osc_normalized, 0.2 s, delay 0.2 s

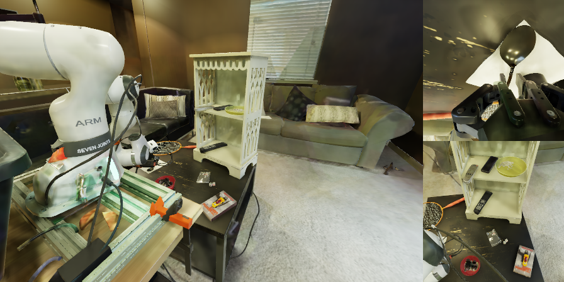R 500 383 28, 47 25 -84, -47 88 0, 22. Camera -204 -507 674, 79 45 -41, 49 -87 0

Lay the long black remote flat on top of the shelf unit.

[0.020, -0.098, 0.159, -0.015, 0.036, -0.030, -0.46]
